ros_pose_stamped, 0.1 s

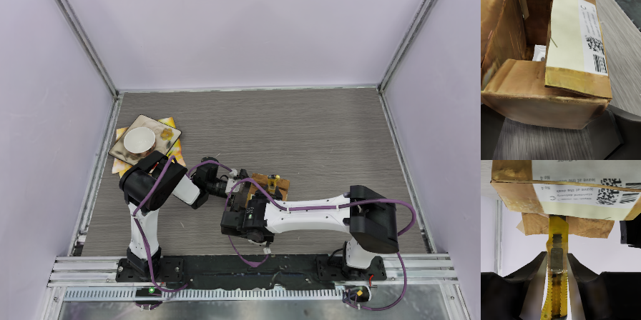R 200 -70 150, 70 -22 -68, 24 97 -6, 24. L 218 -21 36, -21 -96 -18, -97 23 -11, 81. Camera -171 -2 956, 51 3 -86, 0 -100 -3
right_pose: {position: {x: 0.1995, y: -0.0697, z: 0.1500}, orientation: {x: 0.101, y: 0.911, z: -0.077, w: 0.393}}
right_gripper: {position: 0.0239}
left_pose: {position: {x: 0.2176, y: -0.0207, z: 0.0360}, orientation: {x: 0.449, y: -0.622, z: 0.429, w: 0.477}}
left_gripper: {position: 0.0806}

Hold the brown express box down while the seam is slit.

right_pose: {position: {x: 0.1976, y: -0.0724, z: 0.1594}, orientation: {x: 0.098, y: 0.912, z: -0.077, w: 0.391}}
right_gripper: {position: 0.0000}
left_pose: {position: {x: 0.2177, y: -0.0207, z: 0.0360}, orientation: {x: 0.449, y: -0.622, z: 0.429, w: 0.476}}
left_gripper: {position: 0.0705}
